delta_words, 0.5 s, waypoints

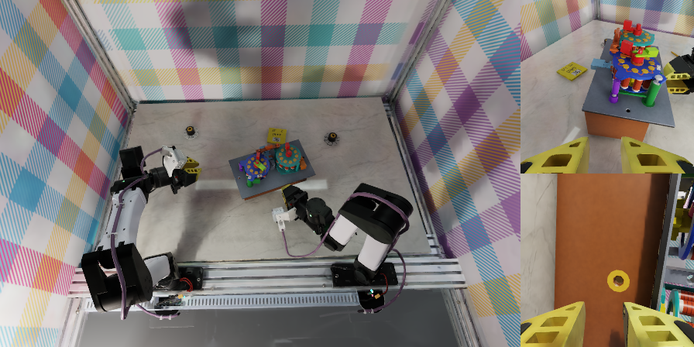R 79 892 434, -57 28 78, -18 -96 21, 25. L -199 747 445, 83 31 46, 49 -1 -87, 20. Camera 959, -1 87 49, 100 1 0

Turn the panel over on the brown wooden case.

R left 7 up 32 away 7 tipaway 5 tipleft 5 open 1 L right 0 close 1
